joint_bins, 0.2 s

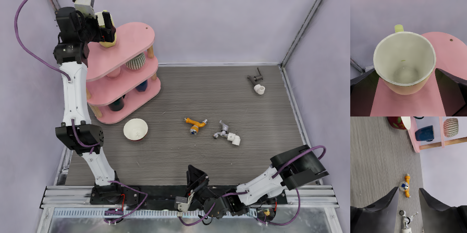R joints 109 83 20 42 63 -53, 65 -4 133, 69 70 -17, 34 -11 94, 32. L joints 8 106 131 -36 18 4, 520 322 456, 96 -18 -19, -18 -98 -1, 86. Camera -198 32 991, 52 2 -86, 0 -100 -2

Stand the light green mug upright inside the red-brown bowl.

128 128 128 128 128 128 94 127 138 142 125 127 128 255
